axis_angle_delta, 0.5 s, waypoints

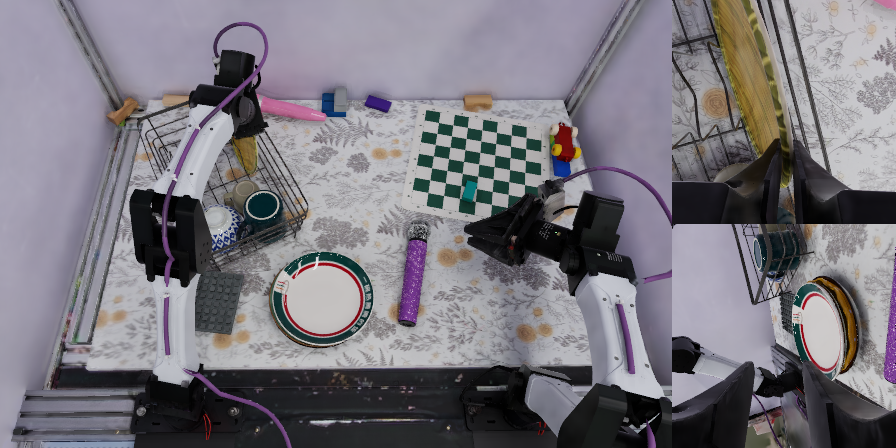R 261 -210 220, 59 73 -35, -13 -35 -93, 36. L 550 209 157, 64 1 -77, 20 -97 16, 6. Camera -161 46 979, 50 -1 -87, -1 -100 1

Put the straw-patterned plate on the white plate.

right position: 0.0 0.0 0.0; rotation: 0.06 -0.42 0.90 0.1; gripper: 3.6
left position: -1.0 0.3 3.1; rotation: -0.60 -0.69 -0.41 4.0; gripper: 0.0
